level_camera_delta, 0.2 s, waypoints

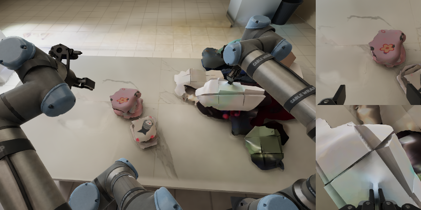R 381 603 628, 0 100 0, 72 0 70, 9. L -318 478 468, 1 87 49, 100 2 -7, 88. Camera 905, -1 79 62, 100 1 0

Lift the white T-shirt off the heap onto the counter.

R469554404500500500491
